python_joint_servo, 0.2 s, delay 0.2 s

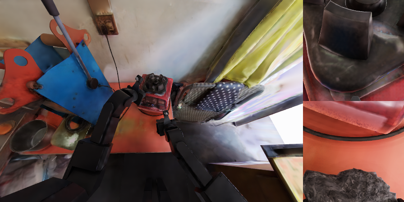R joints 13 5 33 -98 -1 -20 44, 404 -50 787, 60 17 -78, 23 -97 -3, 66. L joints 6 -9 -14 102 16 -21 -55, 540 75 926, 62 -47 -63, -60 -80 -1, 0. Torso joints 20. Base. Camera 219 26 1384, 50 0 -86, 0 -100 0
right.servo_j([0.229, 0.096, 0.572, -1.709, -0.024, -0.341, 0.775])
right.gripper.move(0.066)
left.servo_j([0.099, -0.153, -0.239, 1.778, 0.272, -0.363, -0.959])
left.gripper.move(0.000)
torso.move(0.020)
base.move(0.000, 0.000, 0.000)

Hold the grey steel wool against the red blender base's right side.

right.servo_j([0.231, 0.336, 0.495, -1.908, -0.233, -0.171, 0.851])
right.gripper.move(0.062)
left.servo_j([0.091, -0.155, -0.245, 1.743, 0.268, -0.364, -0.964])
